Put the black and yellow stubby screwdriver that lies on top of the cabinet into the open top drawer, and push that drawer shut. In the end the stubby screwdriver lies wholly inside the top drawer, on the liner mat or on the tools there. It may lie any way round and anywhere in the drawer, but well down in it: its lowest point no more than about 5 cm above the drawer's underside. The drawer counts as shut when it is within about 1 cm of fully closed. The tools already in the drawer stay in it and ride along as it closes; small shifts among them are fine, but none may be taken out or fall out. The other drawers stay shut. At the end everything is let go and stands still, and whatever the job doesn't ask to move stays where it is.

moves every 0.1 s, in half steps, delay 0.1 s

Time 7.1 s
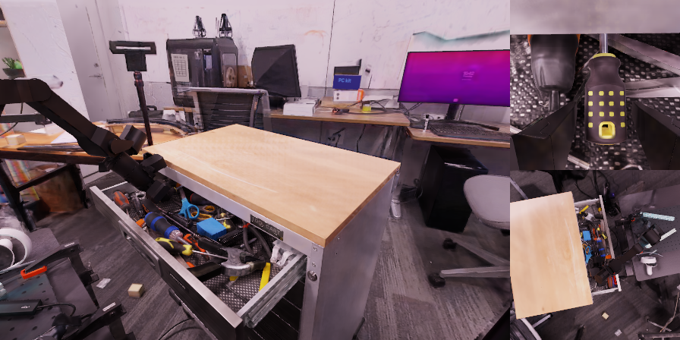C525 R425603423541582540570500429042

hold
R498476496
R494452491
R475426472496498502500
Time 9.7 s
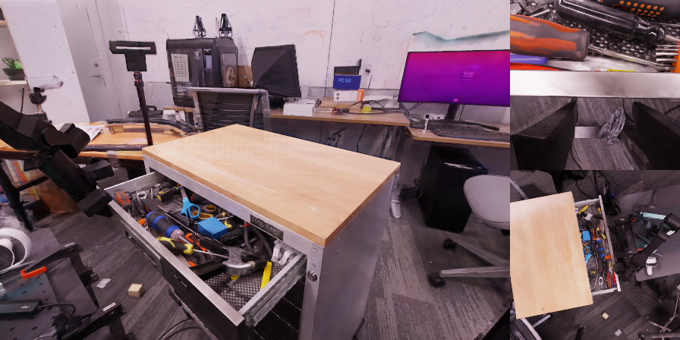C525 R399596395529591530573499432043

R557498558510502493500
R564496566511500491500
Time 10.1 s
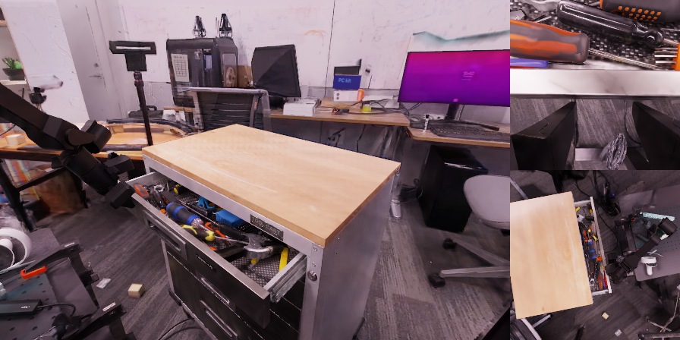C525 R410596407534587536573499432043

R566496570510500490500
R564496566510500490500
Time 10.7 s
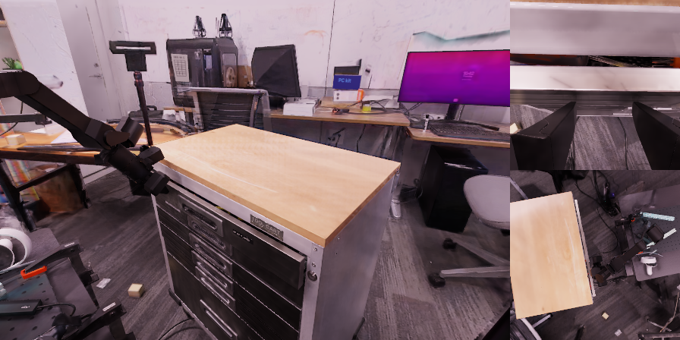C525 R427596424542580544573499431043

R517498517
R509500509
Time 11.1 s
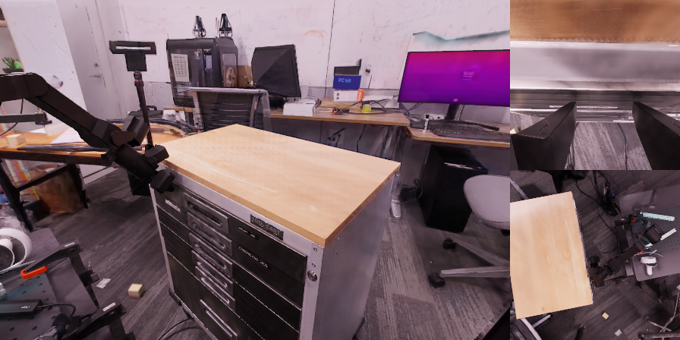C525 R428596426542579544573499432043

R503500502
R503502502
R503500502
R503500502
R505500504
R488494486
R469488468
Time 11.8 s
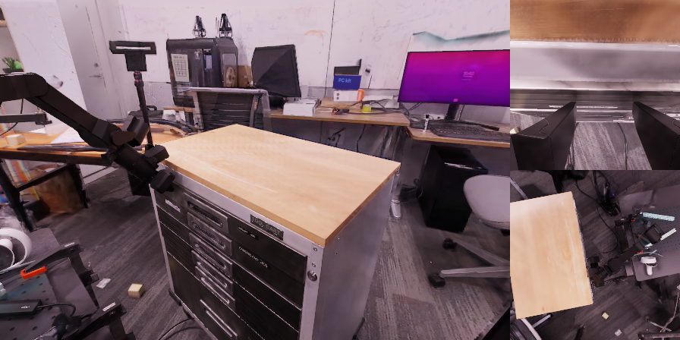C525 R428596426542579544573499432043

R456460451500500500522
R450436447500500500522
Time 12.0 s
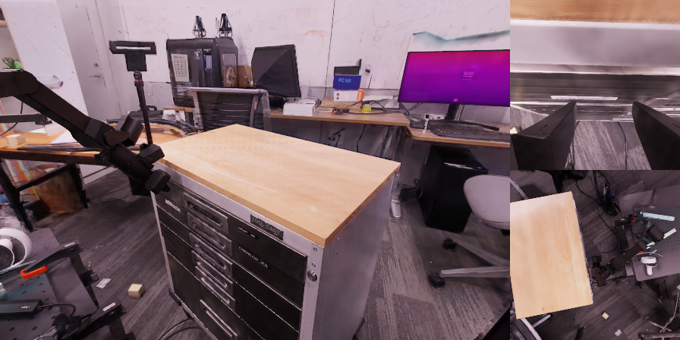C525 R424593421542579545573499432055

R455422450500502500532
R459424454500502500518
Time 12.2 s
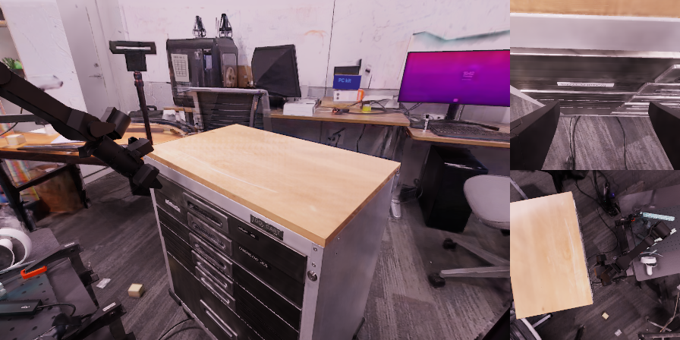C525 R419585416542579545573499432075

R478456472500500500511
R493488490
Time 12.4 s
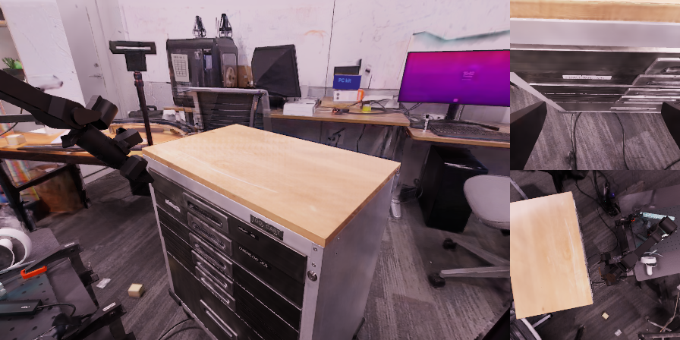C525 R416578413543578545573500432087

hold
hold
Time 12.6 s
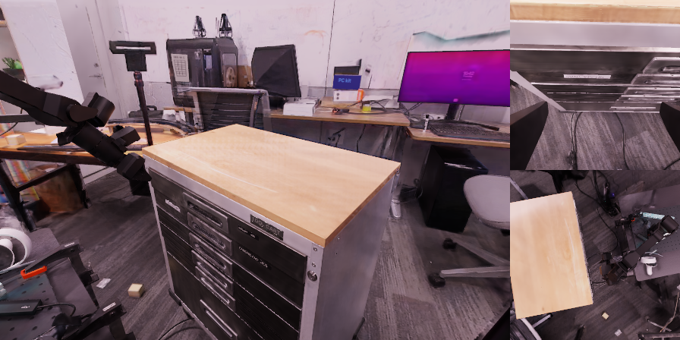C525 R416579413543578545573500432087

hold
hold
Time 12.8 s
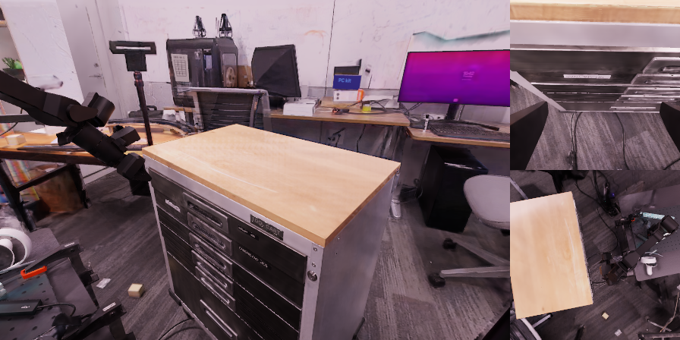C525 R416579413543578545573500432087

hold
hold
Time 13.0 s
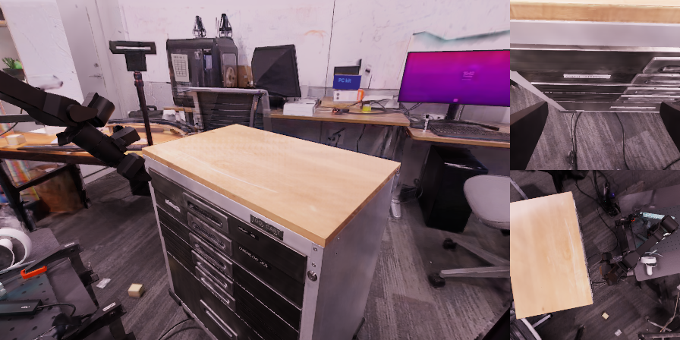C525 R416579413543579545573499432087

hold
hold
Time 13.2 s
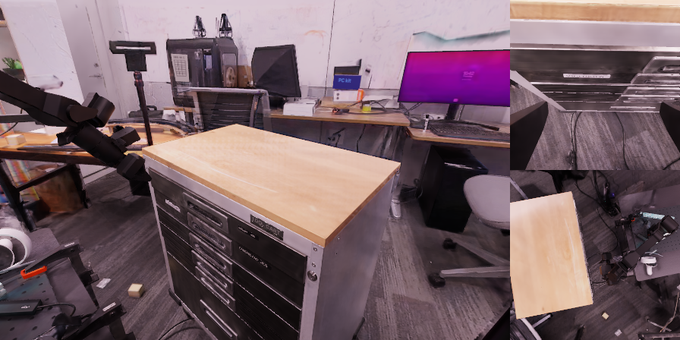C525 R416579413543579545573499432087

hold
hold
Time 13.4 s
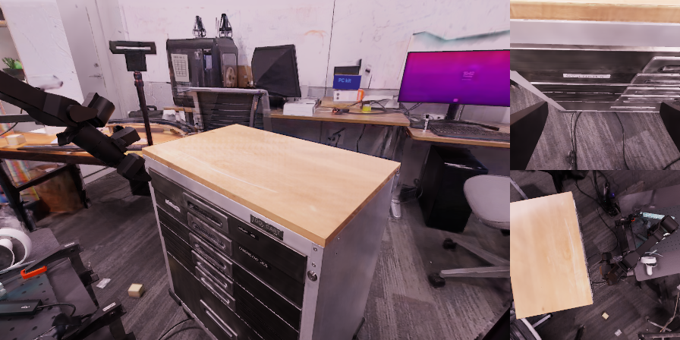C525 R416579413543579545573499432087

hold
hold
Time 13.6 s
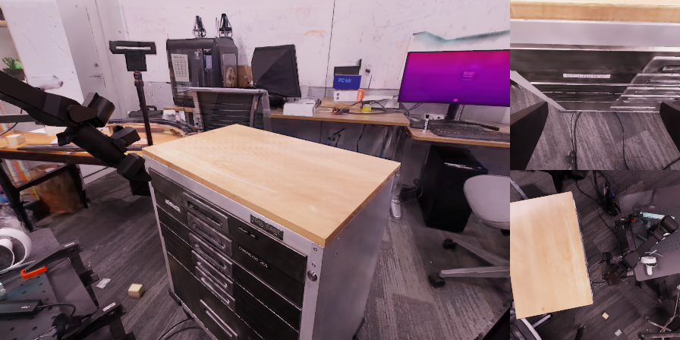C525 R416579413543579545573499432087

hold
hold
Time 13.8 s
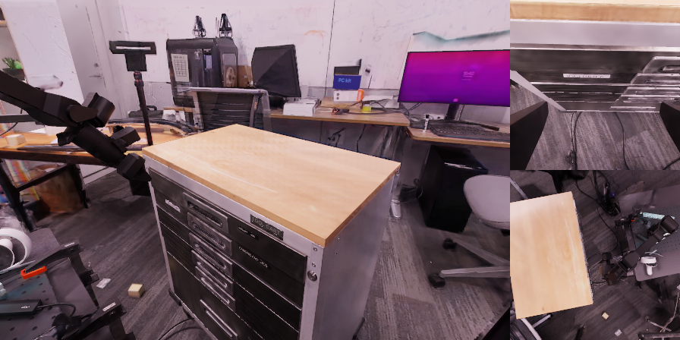C525 R416579413543579545573499432087

done
